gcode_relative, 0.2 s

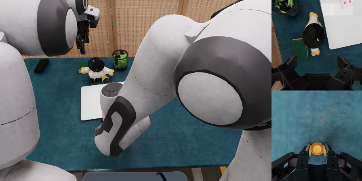R 270 77 20, 0 0 -100, -98 -19 0, 26. L 657 254 221, 1 0 -100, -100 2 -1, 85. Camera -111 13 769, 67 -1 -74, 1 -100 2

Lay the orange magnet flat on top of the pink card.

T1 G91 G1 X0.1 Y-0.4 Z-0.2 A0.0 B0.0 C0.0 S8.2
T2 G91 G1 X0.0 Y0.0 Z0.0 A0.0 B0.0 C0.0 S85.0
